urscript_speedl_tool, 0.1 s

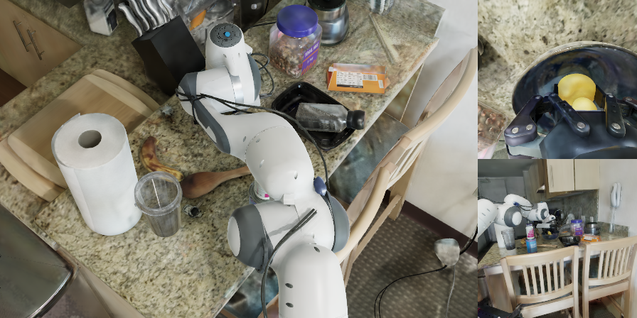R -51 1091 961, -6 95 29, -98 0 -20, 62. Camera 1124, 0 82 57, 100 0 0

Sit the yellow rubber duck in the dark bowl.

speedl(in_tool([0.000, 0.000, 0.000, 0.00, 0.00, 0.00]), a=5)
rq_move(193)
